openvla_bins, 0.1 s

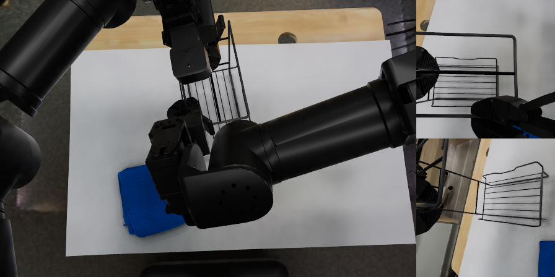R -38 -57 754, 3 -48 88, -97 21 15, 5. L 1 -140 771, 24 33 91, -96 22 17, 3. Camera 990, 0 -20 -98

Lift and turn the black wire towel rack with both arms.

128 128 130 128 128 128 0 128 128 129 128 128 128 0
